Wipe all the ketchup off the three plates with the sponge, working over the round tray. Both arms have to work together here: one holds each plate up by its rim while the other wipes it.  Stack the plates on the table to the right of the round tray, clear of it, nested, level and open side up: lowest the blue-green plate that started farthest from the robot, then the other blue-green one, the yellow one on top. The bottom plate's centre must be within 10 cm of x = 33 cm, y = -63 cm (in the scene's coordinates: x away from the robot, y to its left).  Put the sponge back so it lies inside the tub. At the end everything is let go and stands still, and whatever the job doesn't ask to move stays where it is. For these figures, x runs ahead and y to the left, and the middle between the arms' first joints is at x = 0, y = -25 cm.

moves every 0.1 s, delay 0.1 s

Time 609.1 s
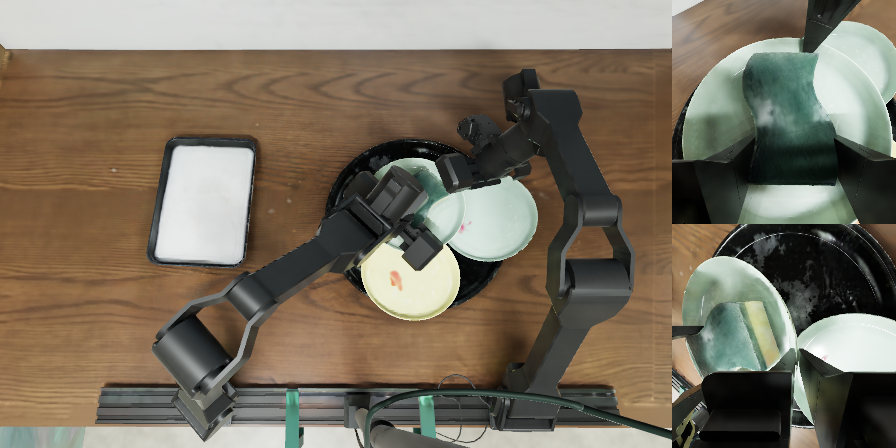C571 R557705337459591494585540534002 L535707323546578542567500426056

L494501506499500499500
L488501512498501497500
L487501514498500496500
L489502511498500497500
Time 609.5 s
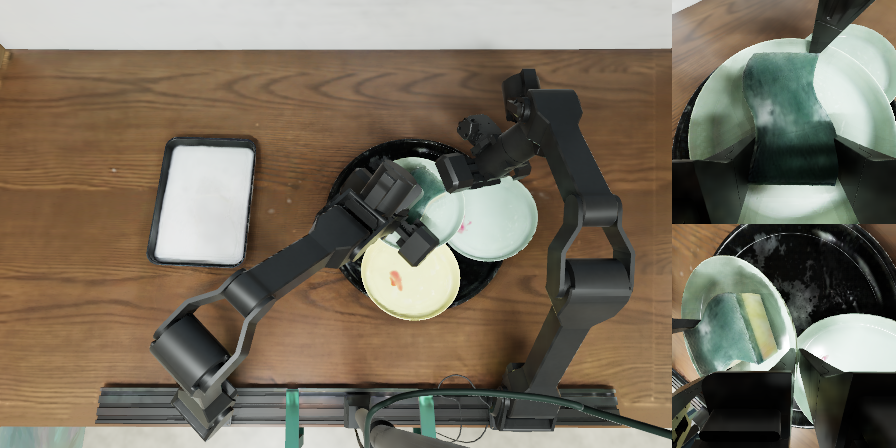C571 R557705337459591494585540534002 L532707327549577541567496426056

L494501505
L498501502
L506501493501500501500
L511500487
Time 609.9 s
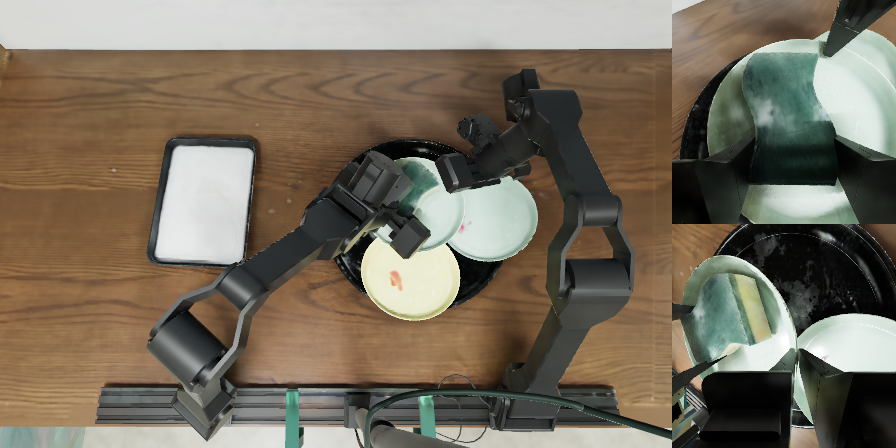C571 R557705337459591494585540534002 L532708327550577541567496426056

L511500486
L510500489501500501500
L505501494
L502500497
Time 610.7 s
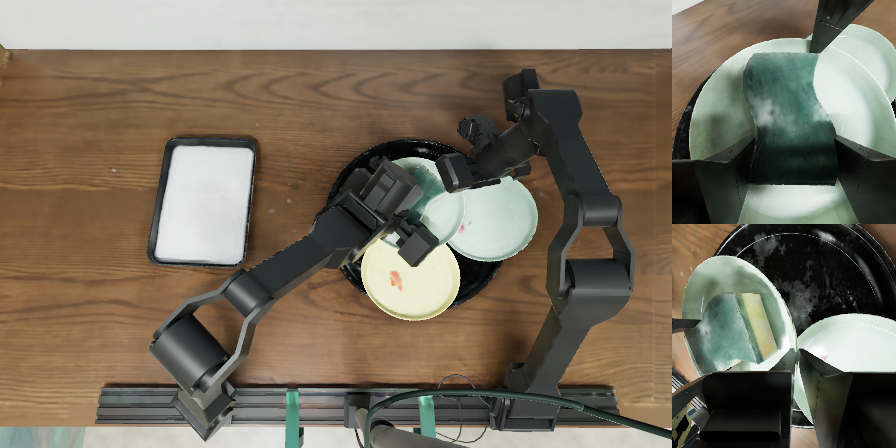C571 R557705337459591494585540534002 L531707328547578542568498426056

L495501506
L498501502
L499492498498500504500
L500482496496500507500
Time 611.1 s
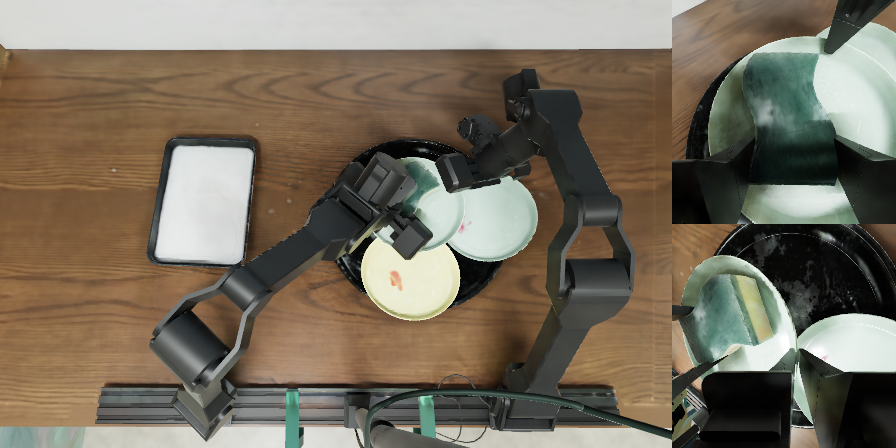C571 R557705337459591494585540534002 L531707329546579541567499426056

L495472490496500507500
L488469485498500505500
L478477476
L472485470500500500500
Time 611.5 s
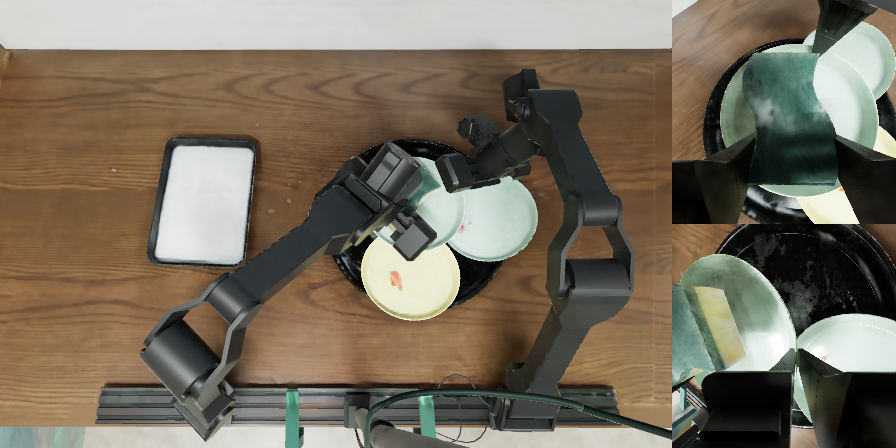C571 R557705337459591494585540534002 L525695321540584537567501426056

L474493474
L480495480500499499500
L489498490
L496500497
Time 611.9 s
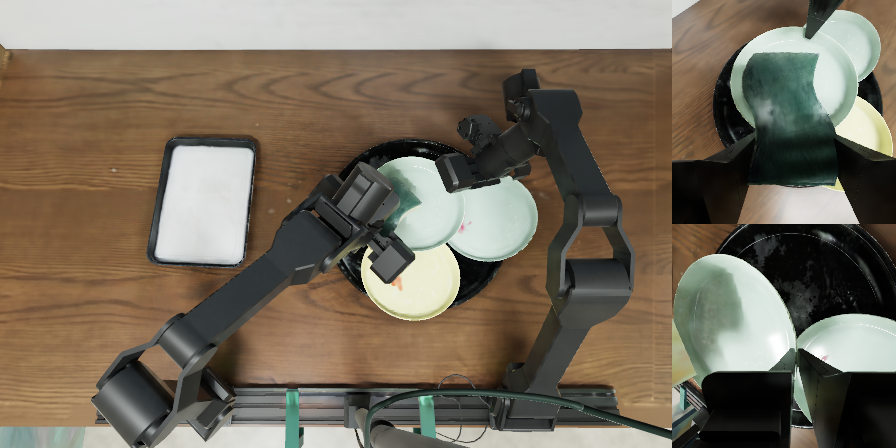C571 R557705337459591494585540534002 L518693314540584538567501426056

hold
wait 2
R517500496500504500498
R535501491500508500498
R552501487500512500498
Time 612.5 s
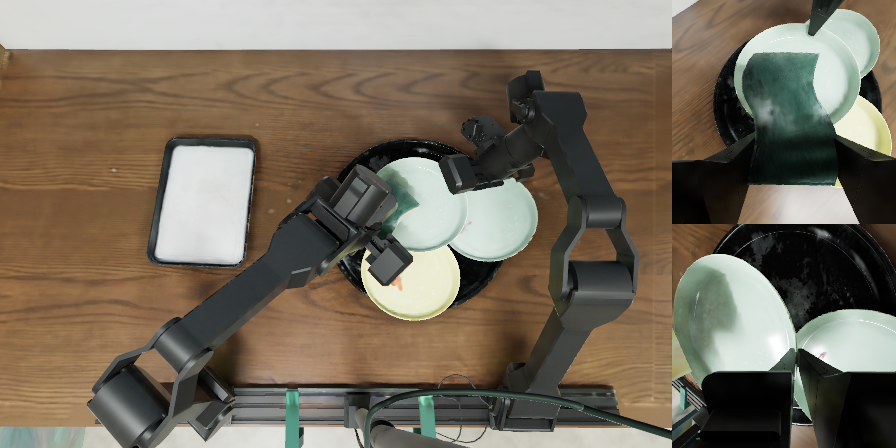C571 R563705335459591496587541529002 L518693314540583538567501426056

R558501486500512500498
R561501485500513500498
R563501485500514500498
R562502484500514501498
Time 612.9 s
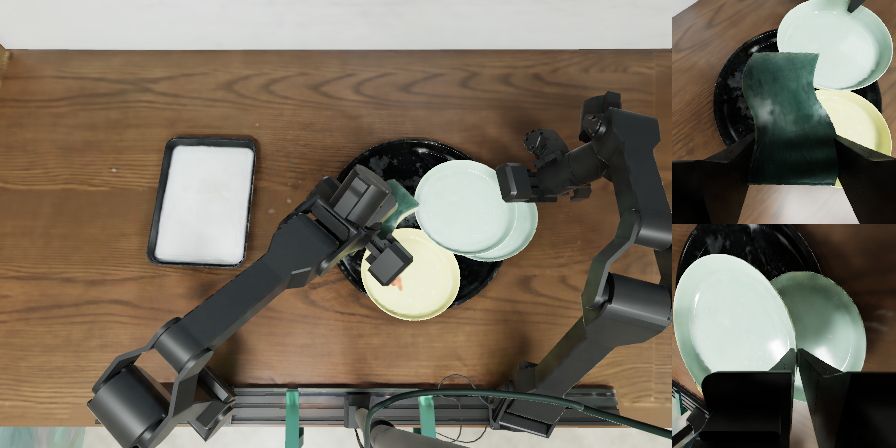C571 R587705330459591504590541513002 L518693314540583538568501426056

R562502484500513501498
R562502484500513500498
R561502485500513500498
R562501485500513500498
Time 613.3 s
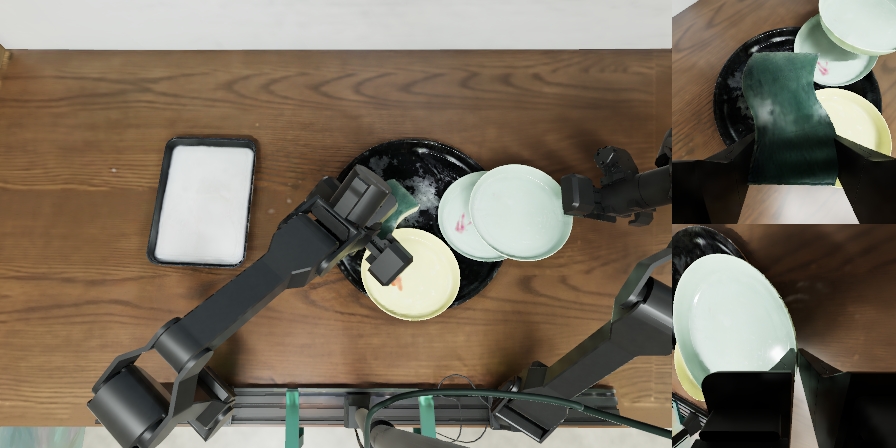C571 R612706323460591513591541496002 L518693314540583538568501426056

R562501485500513500498
R559505486501512500498
R556508486501511500498
R543517489500507500498
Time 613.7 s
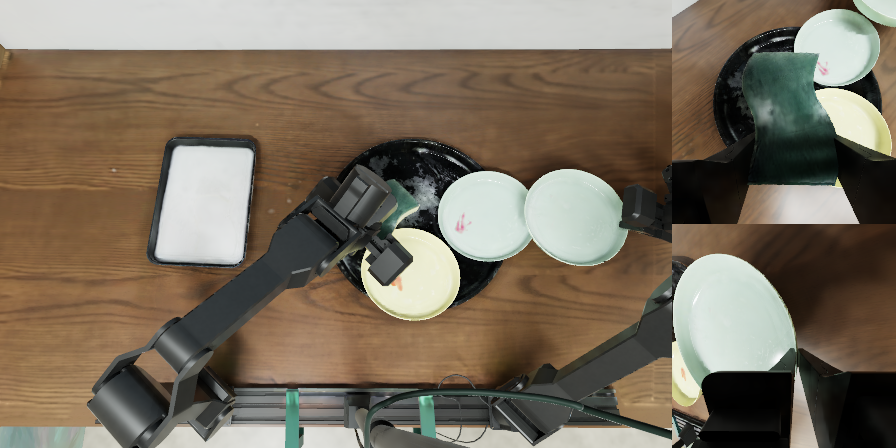C571 R636708318462590520589541481002 L518693314540583538568501426056

R533525492500504501498
R517531496
R510532498
R503527499
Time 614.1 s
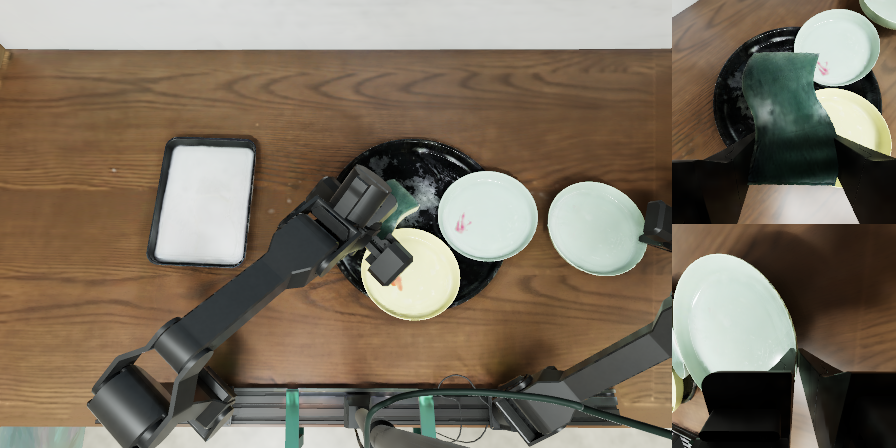C571 R645721315462590521588542478002 L518693314540583538568501426056

R501521499
R500513500
R501507500
R500503500500500499516
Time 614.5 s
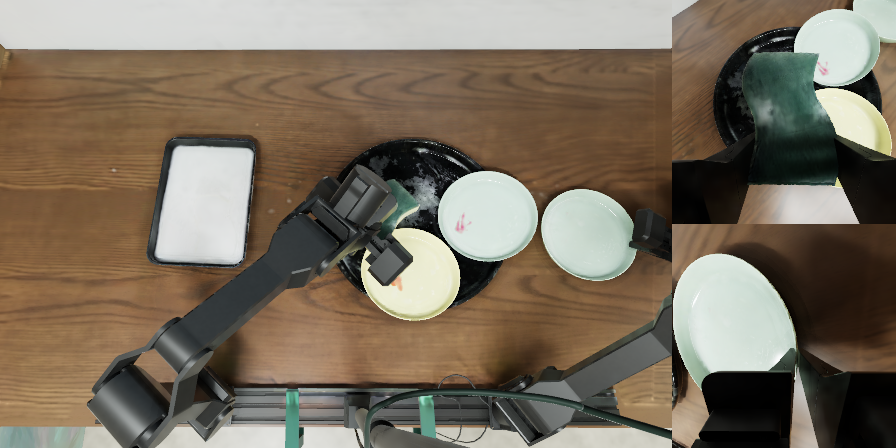C571 R645725315462590521588542478002 L518693314540583538568501426056

R500501501500500500516
R500500500500500500514
hold
hold
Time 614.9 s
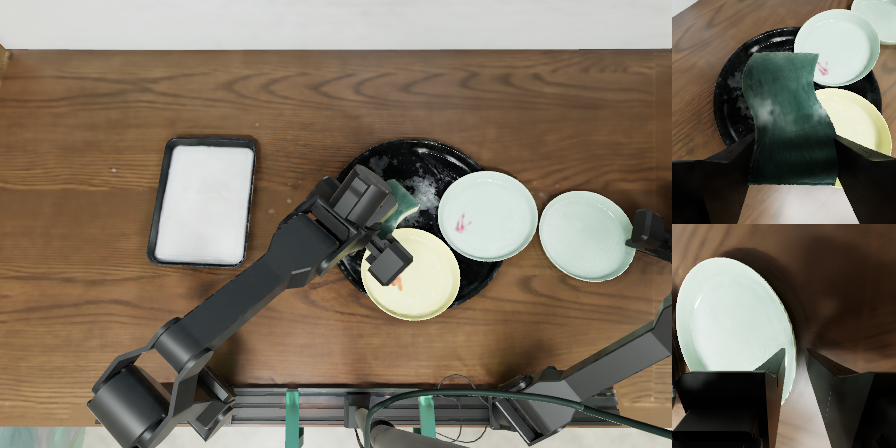C571 R645726315462590521588542478018 L518693314540583538568501426056

hold
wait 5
R502492499
R505484497
R501472498499500499505
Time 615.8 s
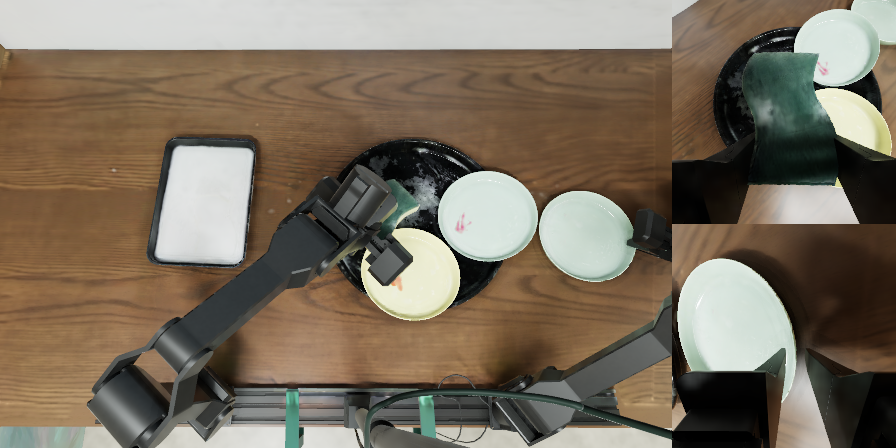C571 R646721314462590521588542478018 L518693314540583538568501426056

R495465499499499499505
R477465505498497497505
R463467510497496495500
R450472513496495493500
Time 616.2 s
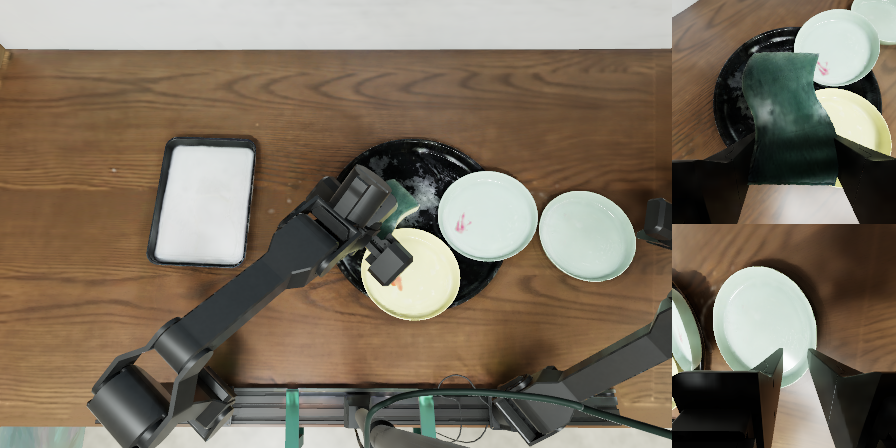C571 R638709316465592517590538480022 L518693314540583538568501426056

R446474514495494492500
R444481514495494492500
R442487515495494492500
R443497513495495493500
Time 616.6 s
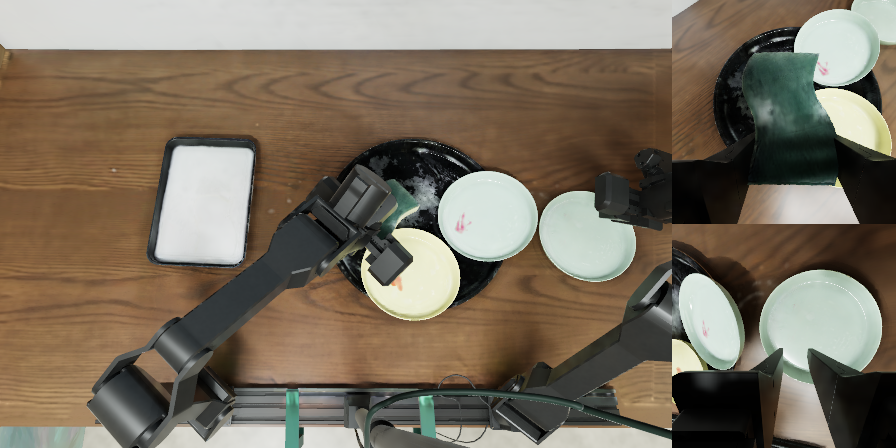C571 R613700323475597507596525487022 L518693314540583538568501426056

R445502514496494493500
R459504511497496494500
R473502507498497496500
R489501503
